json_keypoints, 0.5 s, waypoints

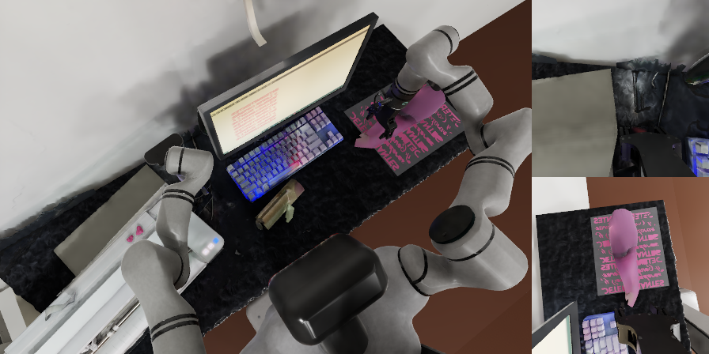R 295 -440 113, 0 1 -100, -99 12 0, 63. L 463 80 18, 20 6 -98, 11 -99 -4, 49. Camera 127 49 934, 25 -17 -95, -55 -83 0
{"right": {"points": [295.3, -440.4, 232.9, 336.7, -444.5, 112.9, 254.0, -434.5, 112.9]}, "left": {"points": [438.9, 72.2, 135.6, 466.9, 45.5, 16.8, 459.0, 114.0, 19.6]}}

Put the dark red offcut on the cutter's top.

{"right": {"points": [294.9, -439.4, 232.4, 337.2, -444.3, 112.6, 253.6, -434.1, 112.2]}, "left": {"points": [439.4, 71.4, 135.6, 464.5, 69.1, 17.8, 462.3, 88.9, 18.7]}}
